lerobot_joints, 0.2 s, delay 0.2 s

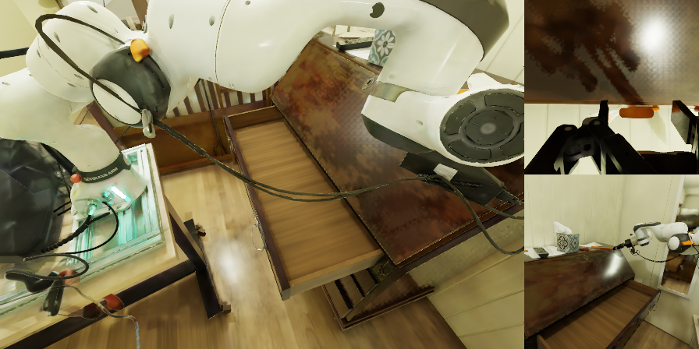R joints -41 65 2 -41 67 126 -91, 799 -469 384, 84 28 -46, -31 95 0, 62. Camera 253 -628 667, 25 65 -72, 90 -44 -8
{"j1.pos": -41.0, "j2.pos": 65.2, "j3.pos": 2.0, "j4.pos": -40.6, "j5.pos": 66.5, "j6.pos": 125.7, "j7.pos": -91.1, "grip.pos": 70}

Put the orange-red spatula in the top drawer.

{"j1.pos": -40.9, "j2.pos": 65.2, "j3.pos": 1.8, "j4.pos": -40.6, "j5.pos": 66.5, "j6.pos": 125.6, "j7.pos": -91.1, "grip.pos": 25}
